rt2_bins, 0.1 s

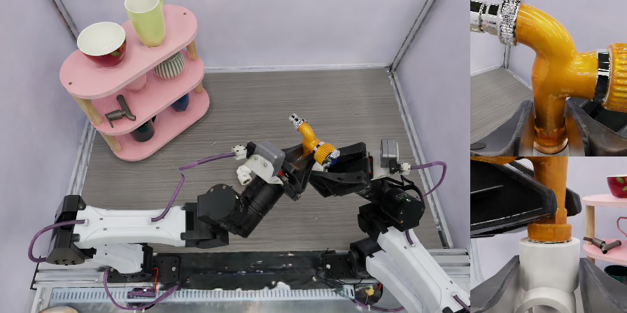R 134 -115 384, 19 80 56, 98 -20 -5, 37. L 136 -104 432, 70 -66 29, -71 -67 21, 20. Camera -159 18 955, 48 2 -88, -1 -100 -3

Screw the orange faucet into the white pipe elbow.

0 128 128 128 128 128 128 255 128 128 130 126 128 115 255
